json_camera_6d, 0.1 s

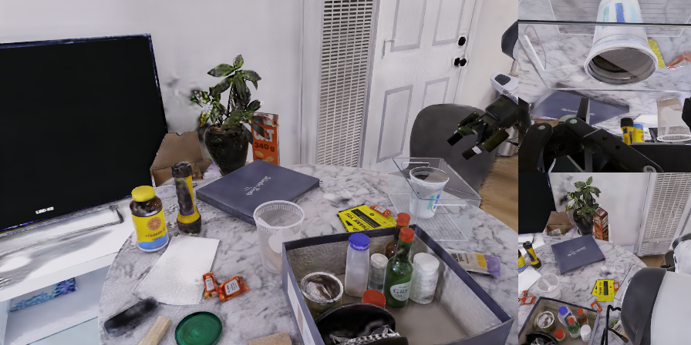R 517 -58 925, -65 65 39, -7 46 -89, 87. Camera 572, -3 -90 -44
{"arm": {"position": [0.517, -0.058, 0.925], "rotation": [0.760, 0.601, 0.248, -0.074, 0.460, -0.885], "gripper": 0.087}}

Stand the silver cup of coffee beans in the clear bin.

{"arm": {"position": [0.519, -0.052, 0.919], "rotation": [0.764, 0.602, 0.235, -0.067, 0.436, -0.898], "gripper": 0.088}}
